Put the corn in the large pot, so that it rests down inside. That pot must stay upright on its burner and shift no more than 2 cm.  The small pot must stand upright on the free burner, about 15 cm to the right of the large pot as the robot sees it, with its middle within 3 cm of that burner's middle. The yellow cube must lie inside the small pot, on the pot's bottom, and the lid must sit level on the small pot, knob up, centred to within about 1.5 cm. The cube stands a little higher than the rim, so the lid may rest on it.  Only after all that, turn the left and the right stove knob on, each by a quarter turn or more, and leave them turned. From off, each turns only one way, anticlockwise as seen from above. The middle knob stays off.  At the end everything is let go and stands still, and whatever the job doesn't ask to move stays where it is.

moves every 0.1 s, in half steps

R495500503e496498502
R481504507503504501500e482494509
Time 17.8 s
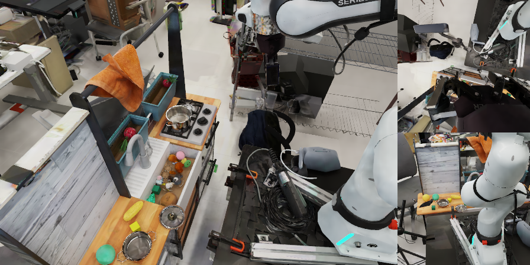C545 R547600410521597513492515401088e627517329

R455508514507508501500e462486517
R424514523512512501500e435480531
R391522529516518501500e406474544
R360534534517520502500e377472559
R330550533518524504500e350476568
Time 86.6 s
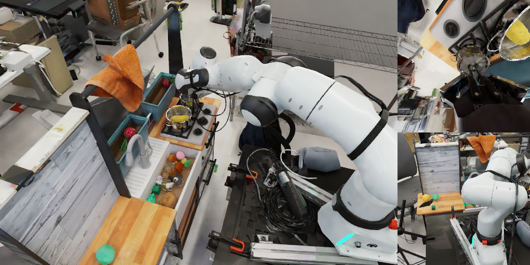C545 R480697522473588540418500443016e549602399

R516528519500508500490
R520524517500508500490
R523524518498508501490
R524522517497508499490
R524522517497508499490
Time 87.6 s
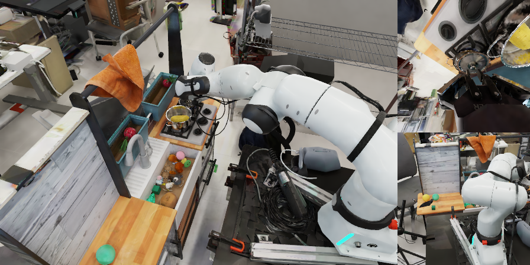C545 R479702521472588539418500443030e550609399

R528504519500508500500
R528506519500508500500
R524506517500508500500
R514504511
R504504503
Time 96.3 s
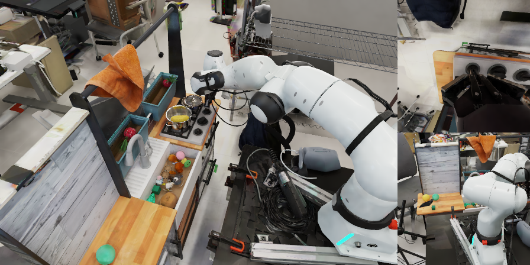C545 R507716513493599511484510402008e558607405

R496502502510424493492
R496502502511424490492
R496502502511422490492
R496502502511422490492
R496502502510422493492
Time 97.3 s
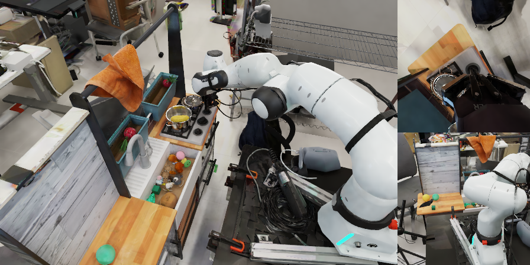C545 R507716513493599512565513426008e560607407

R497502499509450495492
R497502499507460496492
R497502499505472497492
R497502499506482499492
R497502499504486500492
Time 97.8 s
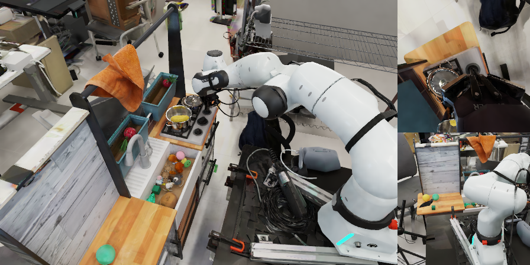C545 R507716513493599512577513437008e561607407

R497502499504488500492
R497502499504490500492
R497502499504490500492
R497502499504490500492
R497502499504490500492
R497502499504490500492
R497502499504490500492
R497502499504490500492
R497502499504490500492
R497502499504490500492
R500500500504492500492
R500500500504492500492
R500500500504492500492
R500500500504492500492
R500500500504492500514
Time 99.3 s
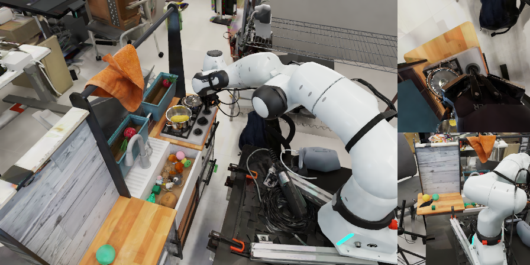C545 R507716513493599512577513438008e561607407

R500500500504492500500
R500500500504492500500
R498500496503492501495
R495500489500492500490
R494502485498494501492
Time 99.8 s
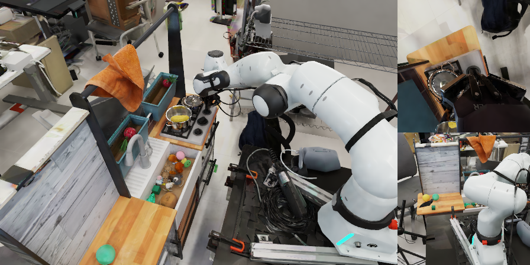C545 R507716515493599515579514440012e561606407

R494502485
R494502485
R494502485
R497502490
R499502494
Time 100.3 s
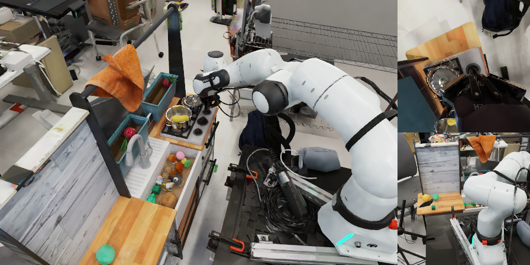C545 R506716513492599514580515441012e561604407

hold
hold
R504496503
R503492501
R504488500499500498514
R505484502499500498514
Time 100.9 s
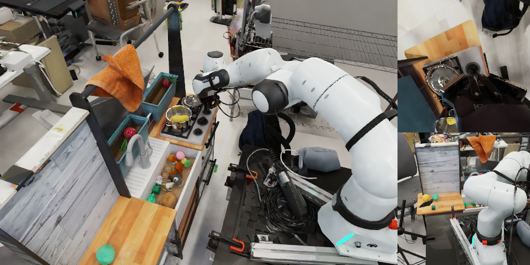C545 R506716512492599513580514441019e560603407

R505472502502500499512
R508462503
R506460495498516501500
R503464485495532503500
R500470478494546505500
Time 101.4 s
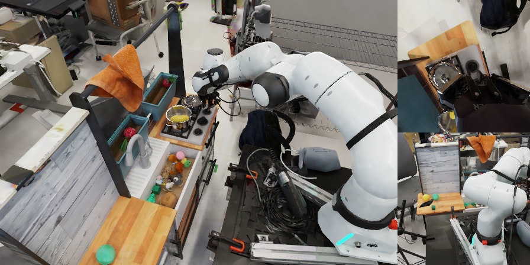C545 R505712510492599512576514436026e559597407

R499476476494554505500
R501480475494556505500
R503482476494558505500
R504482478496560505500
R505482479496560505500
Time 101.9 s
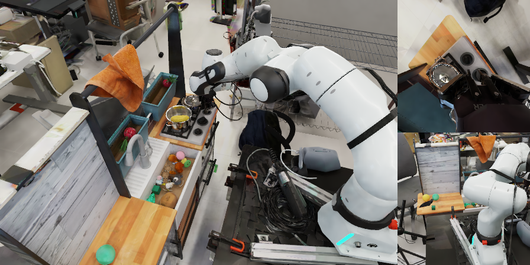C545 R503711504490599509551513415026e556590405

R505482479496560505500
R505484479494560505500
R505484479494560505500
R504484482496560505500
R502484483496560505500
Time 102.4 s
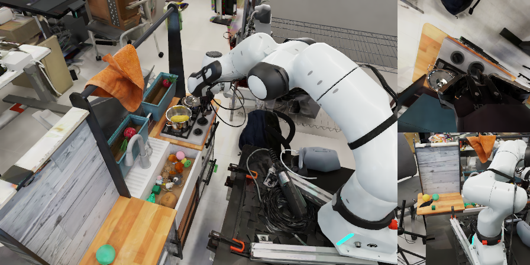C545 R501711497489599507519509402026e553585402

R502484481496560505500
R502484481496560505500
R502482483496560505500
R501482484496560505500
R501482484496560505500
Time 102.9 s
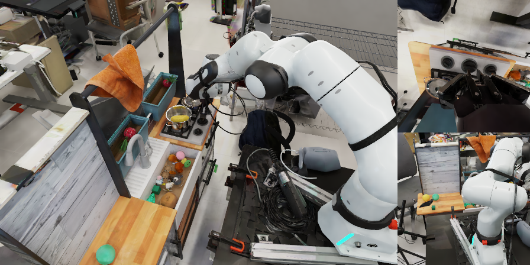C545 R500711491488599506485504401026e550581399

R499482485496560505500
R499482485496560505500
R499482485496560506500
R497482486496560506500
R496482484496560506500
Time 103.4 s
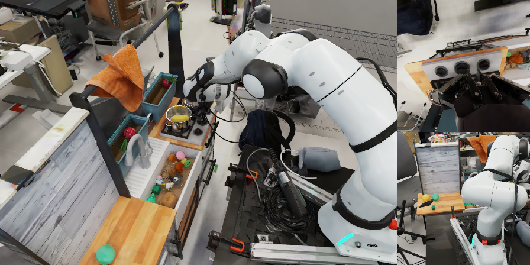C545 R498711485486599505452498412026e547578396

R496482484494558505500
R496482484494558505500
R497482486496560506500
R495482487496560506500
R495482487496560506500
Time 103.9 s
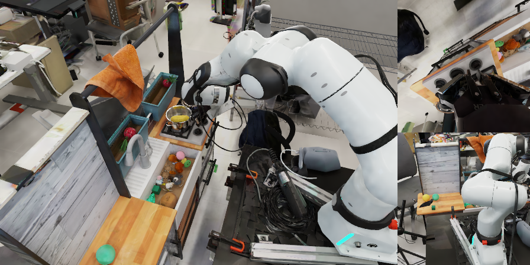C545 R497711479484598505426491434026e545575392

R494482488496558506500
R494482488496558506500
R494488492496550505500
R492492497497542504500
R493498508499528503500
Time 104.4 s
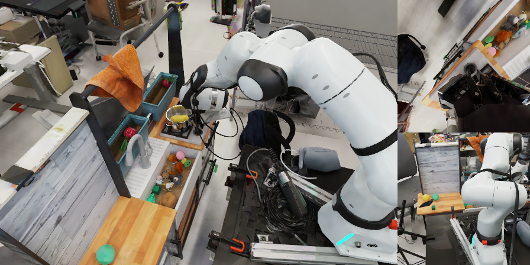C545 R495712473482598506410486458026e542573389

R495502516503518501500
R496500522503512501500
R495504525505508502500
R493508526505508502500
R491510527505506502500
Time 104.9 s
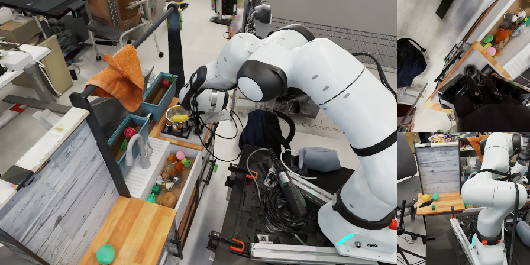C545 R496713472483598506409486461026e542573389

R489514526503506501500
R487512527504506503500
R485508528504506503500
R483504529505506502500
R482504530505506502500
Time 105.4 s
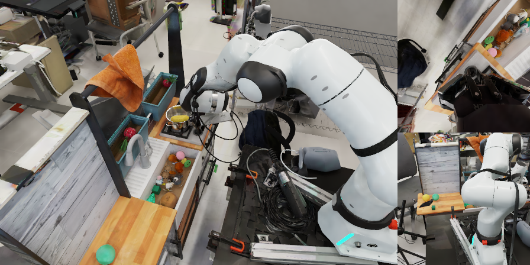C545 R496714472483598505409486461026e542574389

R482502530505506502500
R484502531504506503500
R486502530504504503500
R490502525
R493500517
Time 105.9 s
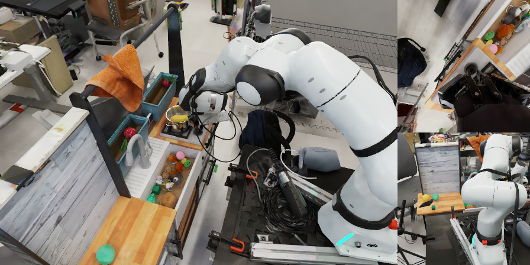C545 R495715475482598508408486463026e541576389

R496500509
hold
R499498498
R502496495
R502498495
R502498495
R502498495
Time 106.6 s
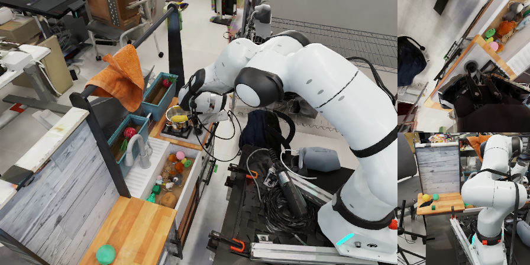C545 R494715476482598508408486463026e541577389

R502498495
R502498495
R502496495
R503496496
R501496497
R503502496
R500508496
R501510497
R501510497
R501512497502500499491
R501512497502500499491
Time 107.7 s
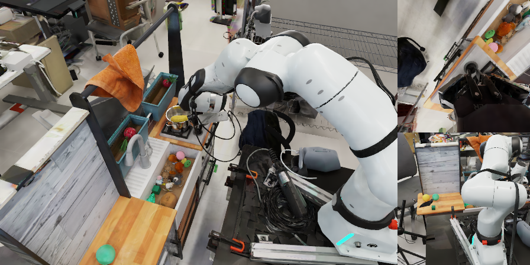C545 R494715475482598507408486463020e541577389

R501512497502500499476
R502510499502500499483
R500510500500500500486
R501508502502500499493
R501508502502500499493
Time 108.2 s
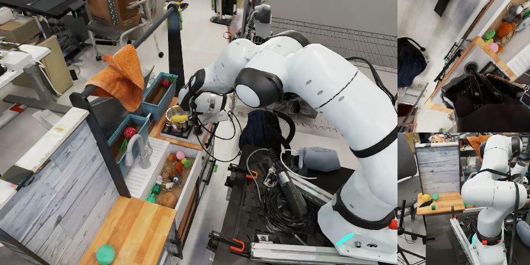C545 R494715475482598507408486463007e541577389

R501508502502500499493
R501508502
R501508502
R501508502
R501508502
R501508502503494501493
R501508502504490500493
R501508502506476499493
R501508502508464498493
R501508502512450496493
R501508502513440495493
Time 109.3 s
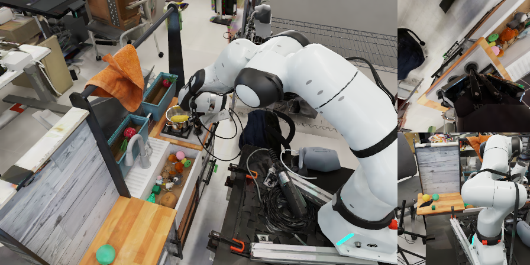C545 R494715475483598507415489448007e541577389

R501508502513432495493
R503508501513430495493
R503508501514428497493
R503508501514428497493
R503508501514426497493
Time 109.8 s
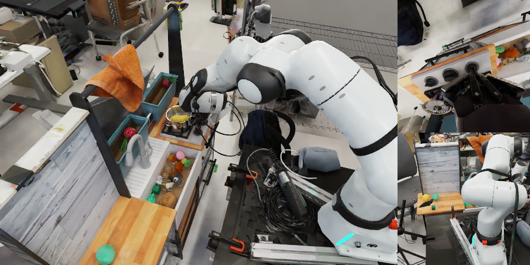C545 R494715475483598507443496418007e543576391

R503508501514426497493
R503508501516426496493
R503508501516426496493
R503508501516426496493
R503508501516426496493
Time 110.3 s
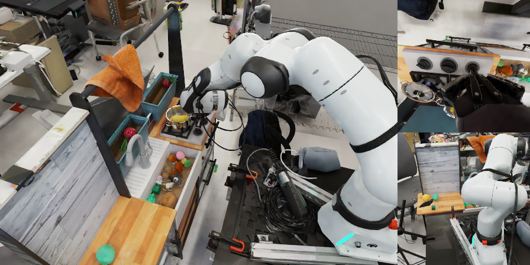C545 R494715475484598507484504401007e546576394

R504508503514428497493
R504508503514428497493
R504508503514434497493
R504508503513440500493
R504508503512454501493
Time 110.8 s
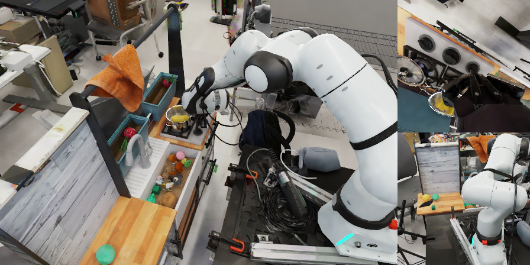C545 R494715475484598507522510403007e548575396

R504508503510464502493
R504508503507476501493
R504508503505484502493
R504508503505488502493
R504508503505490502493
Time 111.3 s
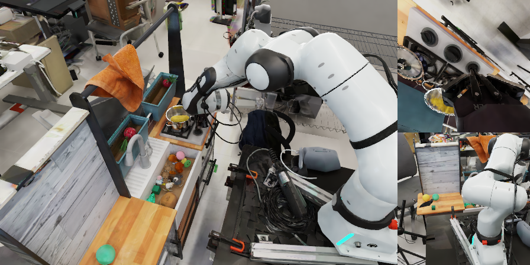C545 R494715475484598507532512406007e549575397

R504508503504492503493
R502508504504492503493
R504508503504492503493
R502508504504492503493
R504508503504492503493
R504508503504494503493
R504508503504494503493
R504508503504494503493
R502508504504494503493
R504506503504494503493
R503504501504494503493
R503504501504494503493
R503504501504494503493
R503504501504494503514
R503504501504494503505
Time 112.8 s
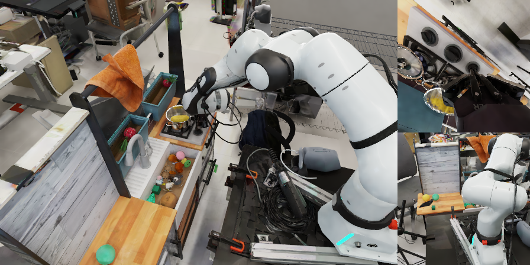C545 R494716475484598507532512406011e549575397

R503504501504494503505
R500498504504494503500
R497496504502494504500
R496496502
R496496502
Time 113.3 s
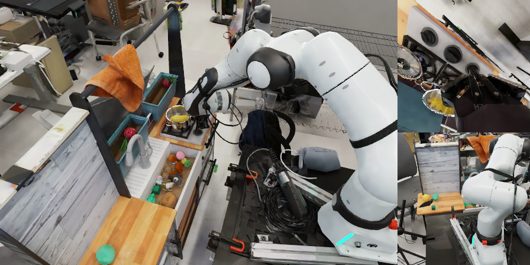C545 R495716475483598507534513407012e550575398

R496496502
R496496502
R496496502
R496496502
R498492501
R498488501
R498484501503498501514
R500482500503498501514
R502470499501498502512
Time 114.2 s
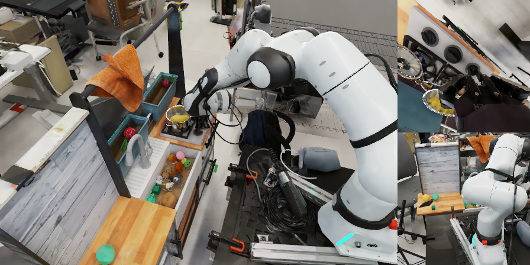C545 R495716475483598508534514407025e550574398

R504458498
R507436496
R511418495
R515400490
R520390485
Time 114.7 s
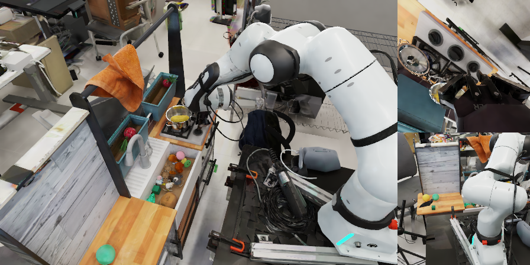C545 R495709476482598509534515407026e551569397

R522386482497498499534
R528384479496498497534
R528410479496498497531
R524436481495498496521
R519460481495498496511
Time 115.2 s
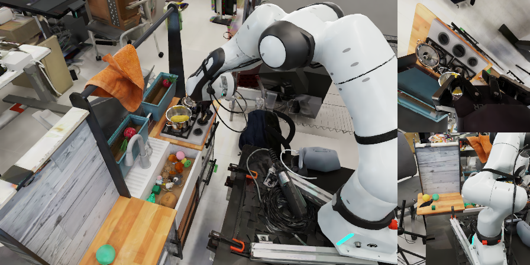C545 R497696475481598510534516407059e554558393

R517474485495498496500
R514478488
R511478490
R508476494
R504480495
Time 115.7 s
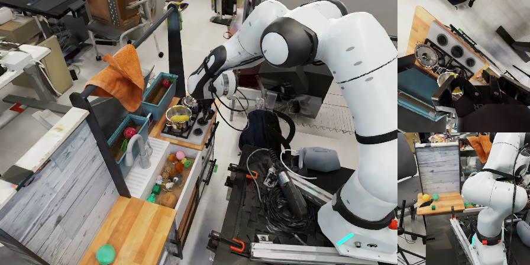C545 R498694474482598508535514407060e555556393

R502488495
R500496496
R499504498
R500506500
R499506503
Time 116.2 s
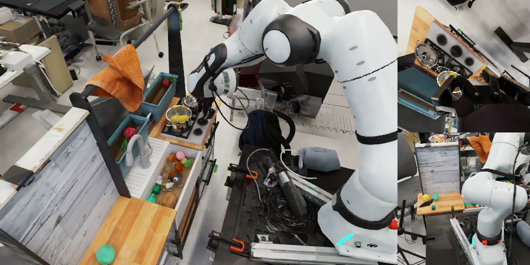C545 R499693472483598508535513407060e555555392

R498504505
R498504505
R498504505
R496504505
R496504505
R496504505
R493526508502498504462
R488550511505494506462
R482572514507492510465
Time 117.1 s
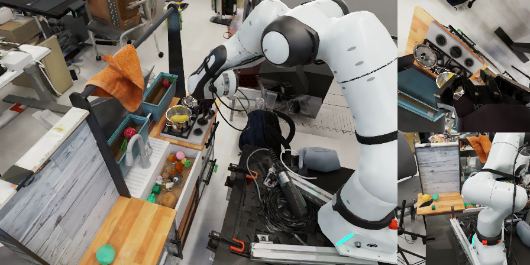C545 R499695472483598508536514408041e555556392

R479582515508490512476
R480566517506492512486
R481556519505494511500
R479546520503496510500
R477540521502496508500
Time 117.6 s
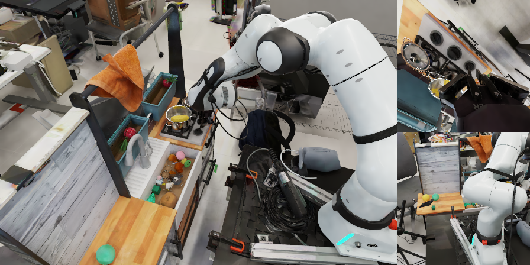C545 R498707473480598510538517409022e554565397

R478536518502498508500
R481526516502498508500
R480522515502498508500
R482520514502498508500
R482516514504498507500
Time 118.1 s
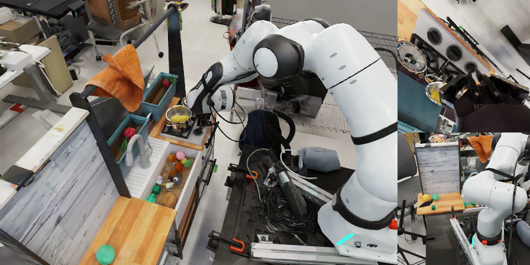C545 R497711474480598510539517409022e553569398

R484518513504498507500
R486518512502498508500
R485518510502498508500
R485518510502498508500
R486514512504498507500
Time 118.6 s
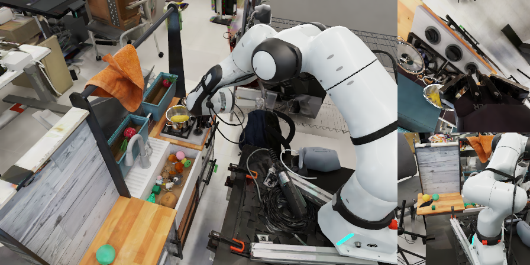C545 R496714474480597510539517409022e553571399

R488510511504498507500
R488506511501498506500
R489504510501498506500
R488502508501498506500
R490504507501498506500
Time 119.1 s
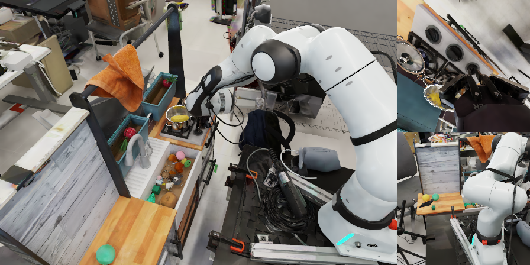C545 R495714475479597510539518410022e553572399

R492504506501498506500
R494504505
R497502504
hold
hold
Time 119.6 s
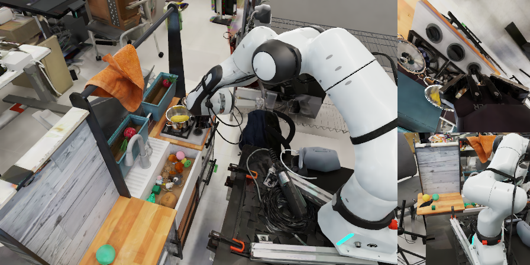C545 R495715476477597510539519410022e554573400

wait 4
R499502498
R499506498
R499508498
R499510498
R499510498500502500494
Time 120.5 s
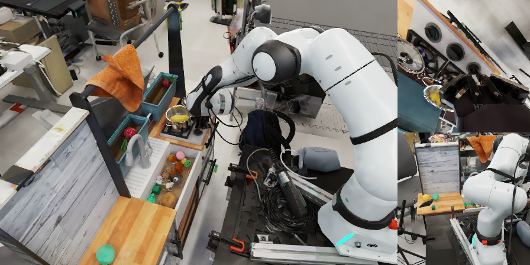C545 R494716475477597510539519410021e554574400

R497508499500500500494
R497506499500500500479
R497506499500500500484
R497506499500500500486
R496506502502500499492
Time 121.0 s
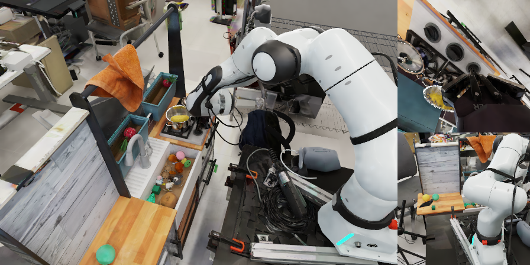C545 R495716475476597510539519410008e554574400

R496506502502500499492
R496506502502500499492
R496506502
R496506502
R496506502
R496506502
R496506502500506500492
R496506502498512501492
R496506502496524502492
R496506502492534502492
R496506502490548503492
R496506502487558505492
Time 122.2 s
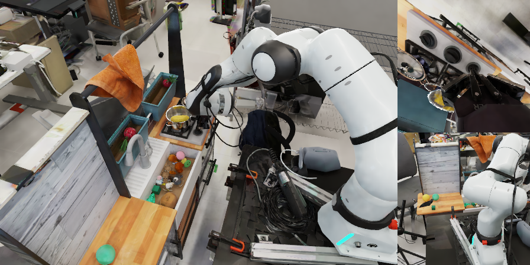C545 R495716475475596510523516404008e553574400

R496506502486564503492
R496506502484568504492
R496506502484568504492
R496506502482568505492
R496506502481570503492
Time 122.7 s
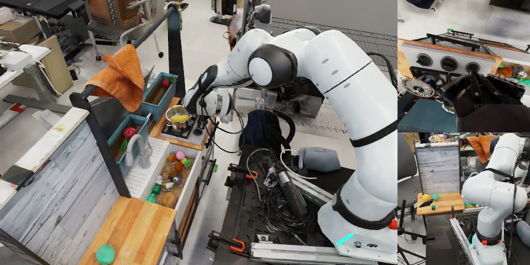C545 R495716475475596511482507402008e550574398

R496508502479570504492
R496508502479570504492
R496508502480568506492
R496508502480568506492
R496508502480570506492
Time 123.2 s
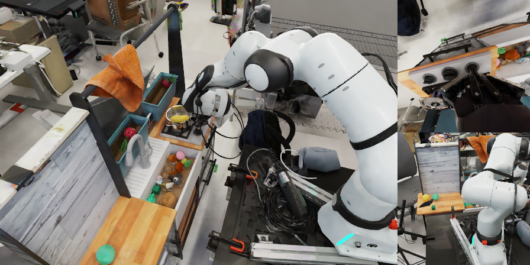C545 R495716475475596511443495418007e547574395

R497508504479570504492
R496508505479570504493
R496508505479570504492
R496508505480570506492
R496508505482570505492
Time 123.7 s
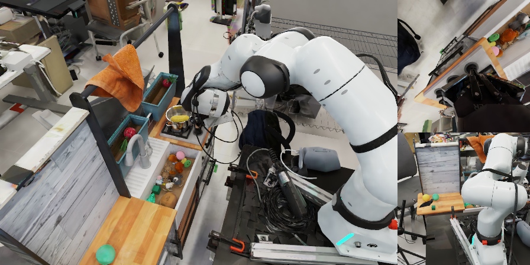C545 R495716475475596511415484451008e545575393

R497508504480570506492
R497508504480570506492
R497508504480568506492
R497508504482562505492
R497508504484556504492
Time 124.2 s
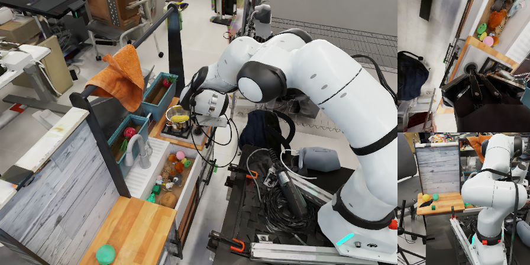C545 R495716475475596512403477490008e542576390

R498508505487544502492
R498508505489534501492
R498508505491522500492
R498508505493514499492
R498508505495508498492
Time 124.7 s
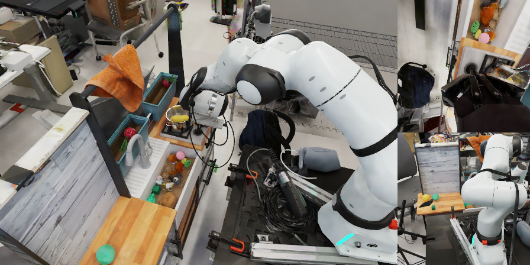C545 R495716475476596511403475506008e542576389

R498508505496506497492
R498508505496506497492
R498508505
R498508505
R498508505
